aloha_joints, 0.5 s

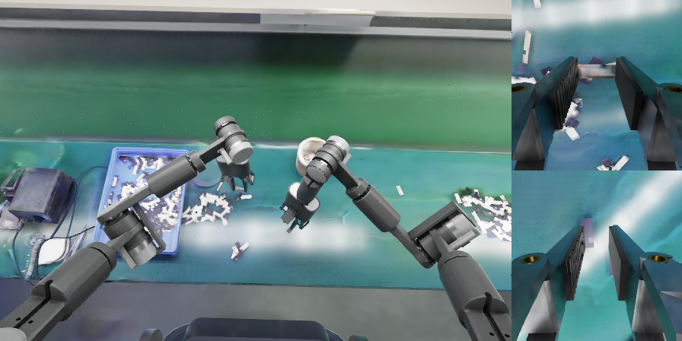R joints -41 84 43 -87 46 110 -81, 434 -96 55, 0 10 -99, 70 71 8, 20. L joints -139 -104 147 -64 -37 98 -53, 546 58 51, 0 -8 -100, -11 -99 8, 31. Camera 20 2 1193, 45 1 -89, 3 -100 1
[-2.423, -1.807, 2.570, -1.120, -0.638, 1.707, -0.920, 0.42, -0.715, 1.463, 0.745, -1.517, 0.796, 1.924, -1.414, 0.27]

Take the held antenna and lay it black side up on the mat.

[-2.316, -1.630, 2.458, -1.423, -0.768, 1.620, -0.928, 0.00, -0.861, 1.328, 0.957, -1.630, 0.959, 1.769, -1.370, 0.28]
